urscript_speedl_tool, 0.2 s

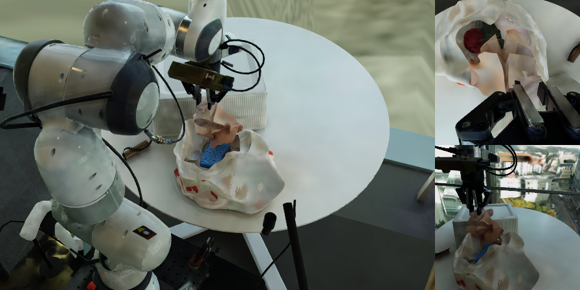R -28 933 908, -2 100 -5, -93 0 36, 25. Camera 1200, 1 77 63, 100 -1 0

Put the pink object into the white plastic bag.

speedl(in_tool([0.014, -0.001, 0.087, -0.01, -0.10, -0.03]), a=5)
rq_move(254)
